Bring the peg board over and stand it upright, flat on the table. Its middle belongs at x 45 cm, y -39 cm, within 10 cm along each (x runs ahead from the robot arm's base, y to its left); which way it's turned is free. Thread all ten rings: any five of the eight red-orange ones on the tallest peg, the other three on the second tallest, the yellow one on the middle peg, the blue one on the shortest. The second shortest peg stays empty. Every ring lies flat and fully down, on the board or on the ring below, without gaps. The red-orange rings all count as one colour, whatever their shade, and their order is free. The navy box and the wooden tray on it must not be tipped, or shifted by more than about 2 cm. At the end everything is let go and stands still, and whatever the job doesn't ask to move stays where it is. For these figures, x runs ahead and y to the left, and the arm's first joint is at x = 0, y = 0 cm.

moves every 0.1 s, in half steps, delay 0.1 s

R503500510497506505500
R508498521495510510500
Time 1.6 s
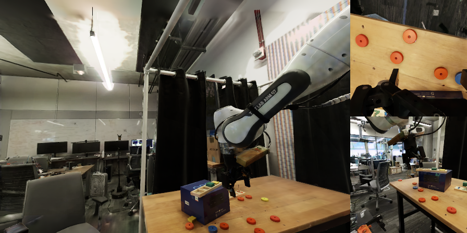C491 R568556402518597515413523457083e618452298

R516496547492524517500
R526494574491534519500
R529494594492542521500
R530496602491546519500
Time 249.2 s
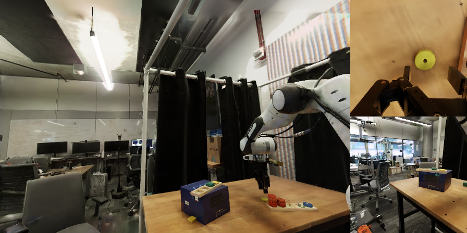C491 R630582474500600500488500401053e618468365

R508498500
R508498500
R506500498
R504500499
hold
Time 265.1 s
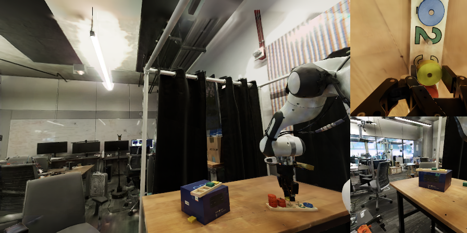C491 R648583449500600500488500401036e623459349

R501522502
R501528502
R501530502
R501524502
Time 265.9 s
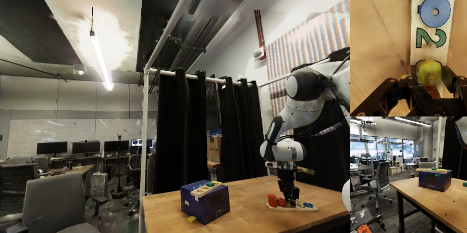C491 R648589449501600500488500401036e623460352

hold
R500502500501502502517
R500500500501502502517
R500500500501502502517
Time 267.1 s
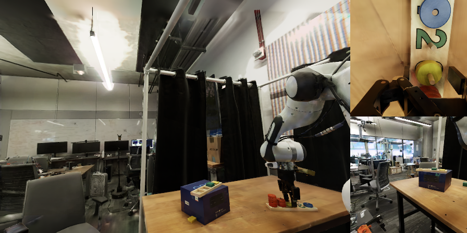C491 R648590449500600500487500401053e623460352

hold
R498488501
R500476500
R500444500
R500412500
R495382497
R492362494
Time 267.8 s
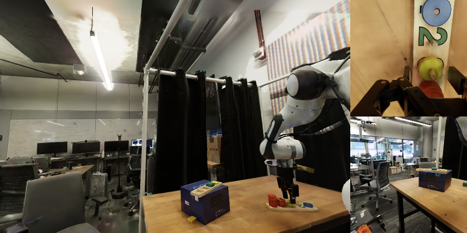C491 R648585450500600502487502401053e623459350

R485362492
R480368489
R480398489493500498500
R484424488493500498500
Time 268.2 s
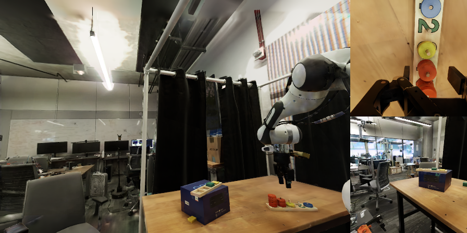C491 R646564451498600503487503401053e621455341

R492456488493500496500
R499476488493500496500
R501486489493500496500
R503488489493500496500
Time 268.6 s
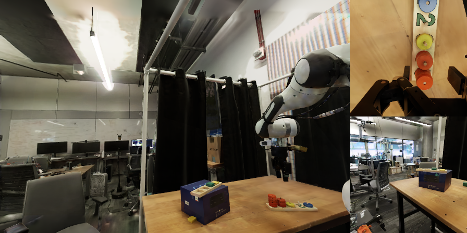C491 R644560451498600502487502401053e621454339

R504488491494500495500
R504488491494500495500
R502488493494500495500
R501490496
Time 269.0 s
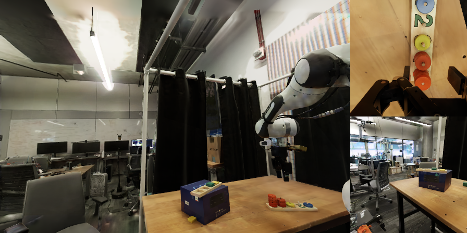C491 R644559450499600500487500401053e620454339

R501494498
R504498499
R504500499
hold
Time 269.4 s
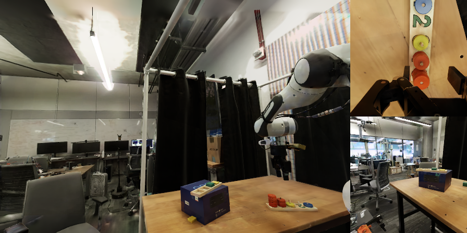C491 R644559450500600499487499401053e620454339

hold
hold
hold
hold
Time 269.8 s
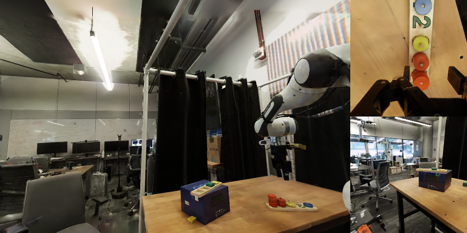C491 R645559450500600499487499401053e620454339

hold
hold
hold
hold
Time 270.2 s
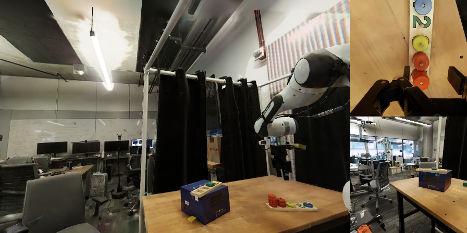C491 R644559450500600499487499401053e620454339

hold
hold
hold
hold
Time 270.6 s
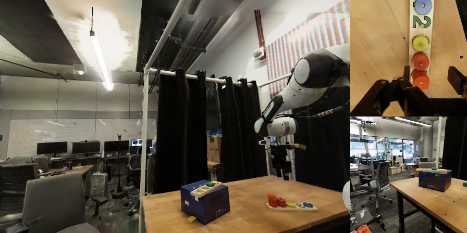C491 R644559450500600499487499401053e620454339

hold
